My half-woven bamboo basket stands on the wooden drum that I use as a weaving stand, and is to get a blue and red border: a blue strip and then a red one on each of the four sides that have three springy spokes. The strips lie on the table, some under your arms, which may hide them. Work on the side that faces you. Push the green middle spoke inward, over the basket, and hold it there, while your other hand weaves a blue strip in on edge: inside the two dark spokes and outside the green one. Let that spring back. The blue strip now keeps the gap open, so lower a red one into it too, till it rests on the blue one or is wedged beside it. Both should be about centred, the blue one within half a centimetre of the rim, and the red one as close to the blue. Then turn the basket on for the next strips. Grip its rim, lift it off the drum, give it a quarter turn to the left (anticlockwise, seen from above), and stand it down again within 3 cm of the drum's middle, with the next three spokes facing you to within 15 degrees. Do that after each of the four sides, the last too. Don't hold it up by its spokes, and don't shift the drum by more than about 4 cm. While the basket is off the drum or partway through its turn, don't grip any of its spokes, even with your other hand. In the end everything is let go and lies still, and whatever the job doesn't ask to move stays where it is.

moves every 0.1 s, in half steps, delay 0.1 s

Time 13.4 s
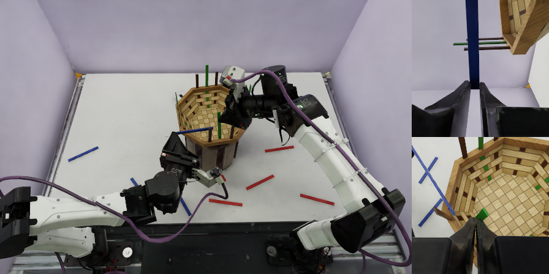C557 R507654368418546534539502592000 L482659357526502597496600499010

R498494495 L545494511502500494492
R498496495 L541494516
R498496493 L539494516502498494492
R498496493 L542494514502498494492
R498496493 L544500509
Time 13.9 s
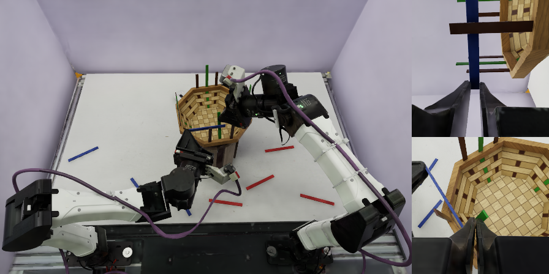C557 R507654368418545534539501592000 L491659359526502597496600499010

R498496493 L543508504
R498496493 L537524498502498501492
R498496493 L534534493501498503492
R499498496 L529532489
L526526486501500503492
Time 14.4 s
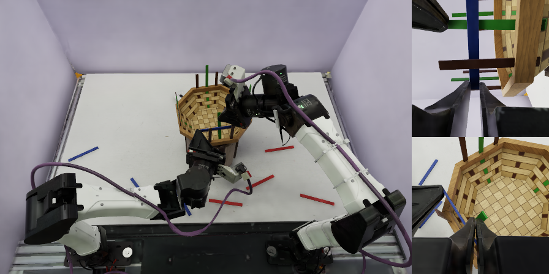C557 R507653368417545534539501592000 L498663361526503597494600498010

L516510491
R500506500 L507500492
R500506500 L504496495
R500506500 L502496494
R500506500 L502496494
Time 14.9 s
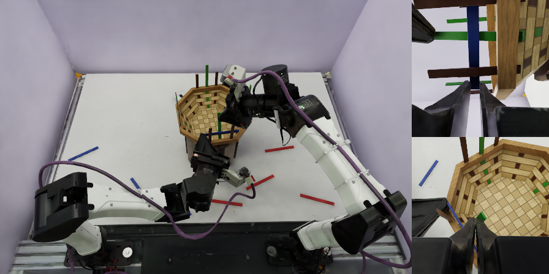C557 R507653367417544534538500592000 L500666360526504597493600498010

R500506500 L502498494
R500506500 L504498495
R500506500
R500504500
R500504500
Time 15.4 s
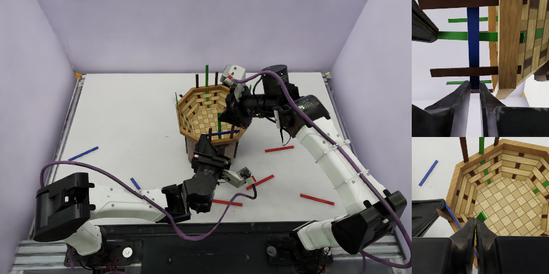C557 R507653368417544534538500592000 L501665359526503597494600499010

hold
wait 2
L501506498
L499514496501498498492
L502520494
L503528492499498502492
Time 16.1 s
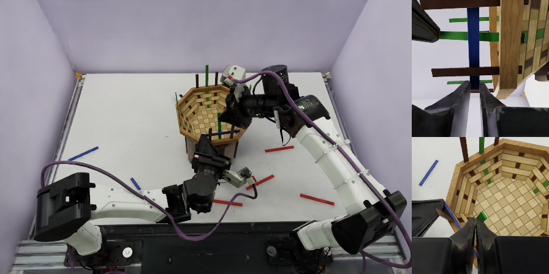C557 R507653368417544534538500592000 L501665359525502597495600499010

L499522496499500504514
L495514496499500504508
L490510499499498502506
L487510500499496502500
L494516481496498501500
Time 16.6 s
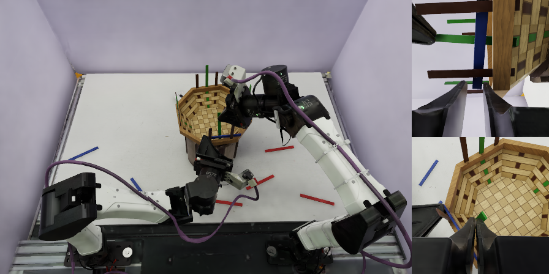C557 R507653368417544534538500592000 L502667358525502597495600500017

L502524465494502500500
R505500480498500499500 L508532458482512496500
R511498462496502499500 L509538463473520493500
R514488441497500497500 L497536473458530486500
R516472425499496497500 L491524476447538477500
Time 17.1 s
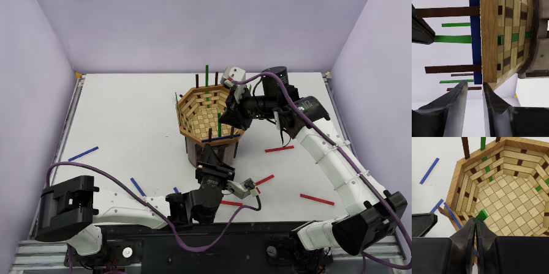C557 R507654366417545533538501592000 L504670353529507595497600494017

R527462435501496496500 L493516472436546471500
R540464452500496494500 L494516468428550471500
R546484472502498488500 L494518468423552473500
R547498480505498485500 L491520465420554474500
R547540474503496478500 L491520459419556472510
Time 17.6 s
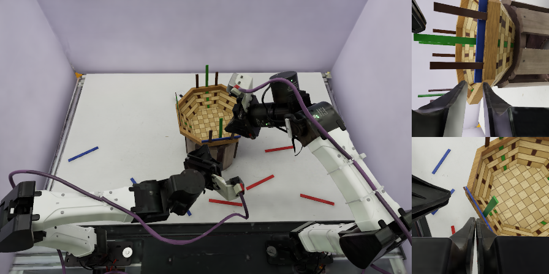C557 R512651357418549531536501593000 L503665349556526579512592462017

R545572467504494472500 L491516452419556472510
R543614456499494466500 L491510452423554471518
R542642453497494461500 L491502454426554470512
R539652454496492458514 L489498460434548471515
R532650456497490459506 L489496464442542473508
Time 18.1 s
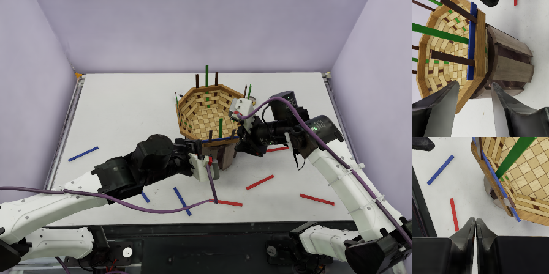C557 R519670349427563525533500595000 L499663349578538550514567427037

R528644461501490460513 L495496471451536477506
R527644465505490461500 L498496480459530479500
R524638468506490464518 L498500489467520484500
R521634471506490466512 L500508494474514491500
R516620478505490472517 L501510490480510495500
